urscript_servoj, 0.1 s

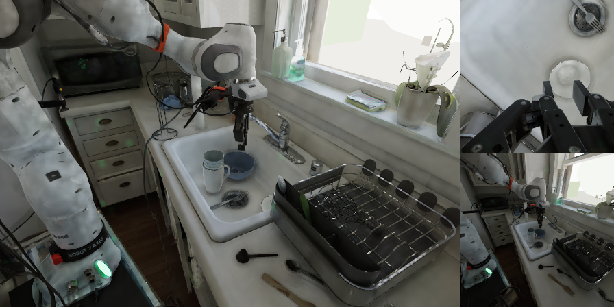R joints -1 -9 -13 -129 -6 122 49, 486 -131 183, 0 -6 -100, 85 53 -3, 29. Camera -14 -593 589, 58 60 -55, 72 -70 0
servoj([-0.0088, -0.1485, -0.2236, -2.2515, -0.1052, 2.1319, 0.8480])
rq_move(172)

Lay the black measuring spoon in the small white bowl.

servoj([-0.0376, -0.2311, -0.2637, -2.3858, -0.1232, 2.2192, 0.7466])
rq_move(173)
